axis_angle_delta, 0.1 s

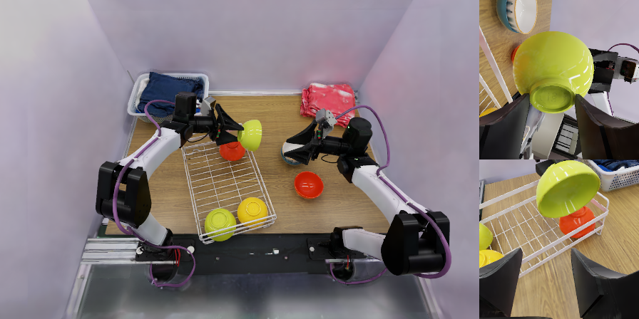R 286 -125 238, 24 97 -4, 96 -25 -13, 56. L 349 45 231, 25 -91 -34, 14 -31 94, 52. Camera -112 45 855, 49 -1 -87, -1 -100 0

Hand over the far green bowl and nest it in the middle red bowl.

right position: 0.0 2.7 2.8; rotation: 0.60 -0.67 0.44 10.6; gripper: 5.6
left position: -0.5 -2.5 3.3; rotation: -0.88 -0.39 -0.26 15.5; gripper: 4.0
